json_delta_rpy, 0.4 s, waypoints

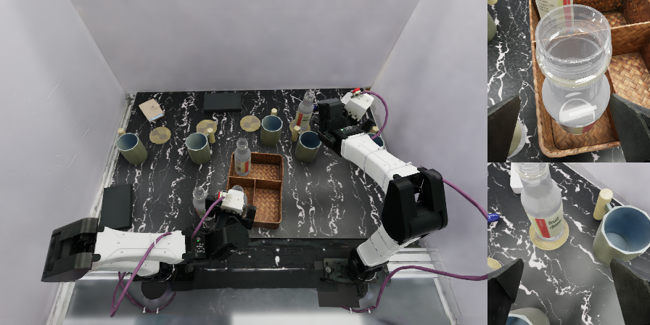R 444 -307 181, 65 -67 -35, -71 -70 1, 90. L 182 81 119, 94 -20 -27, -22 -97 -5, 91. Camera -98 44 853, 50 1 -86, 1 -100 -1

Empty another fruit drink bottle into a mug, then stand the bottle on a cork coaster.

{"right": {"grip": 1.00}, "left": {"position": {"x": 1.0, "y": -10.3, "z": 3.0}, "rotation": {"roll": -1.8, "pitch": 0.4, "yaw": -2.7}}}
